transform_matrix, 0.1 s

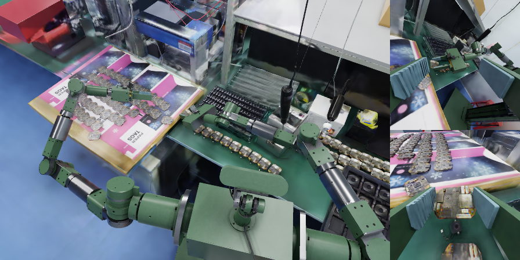R 578 308 72, 48 70 -54, 82 -57 0, 55. L 494 458 248, 32 -91 -25, -69 -41 60, 80. Camera -264 66 1119, 58 14 -80, 23 -97 0
right matrix: 0.303 0.825 0.478 0.578 0.441 -0.566 0.697 0.308 0.845 0.000 -0.535 0.072; gripper: 0.055
left matrix: 0.648 -0.691 0.319 0.494 0.015 -0.407 -0.913 0.458 0.761 0.597 -0.253 0.248; gripper: 0.080

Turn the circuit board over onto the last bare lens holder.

right matrix: 0.304 0.825 0.477 0.578 0.442 -0.565 0.697 0.308 0.844 -0.001 -0.536 0.071; gripper: 0.040
left matrix: 0.651 -0.693 0.310 0.493 0.007 -0.403 -0.915 0.454 0.759 0.598 -0.257 0.246
